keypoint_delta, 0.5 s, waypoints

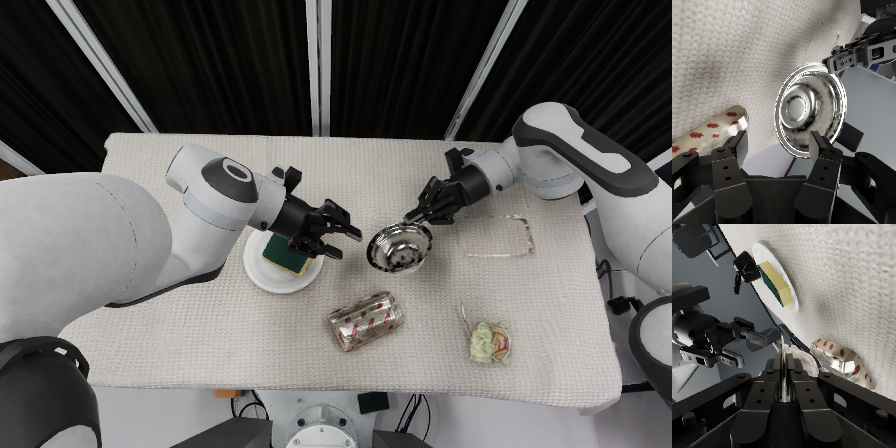R 184 733 300, -85 24 -46, 44 82 -38, 3. L 40 704 233, 83 51 -23, 56 -76 34, 55. Camera 849, 3 93 36, 100 -3 0

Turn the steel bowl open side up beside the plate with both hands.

R501497497503505498499498501 L524531488507475508520477495
